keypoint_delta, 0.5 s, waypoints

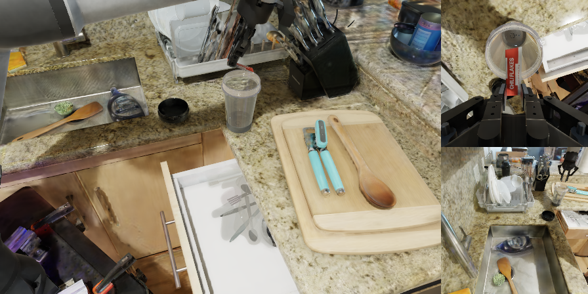R 32 389 687, -34 94 2, -8 0 -100, 20. Camera 782, 0 72 70, 100 0 0

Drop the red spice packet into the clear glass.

R505519501498499480500500519
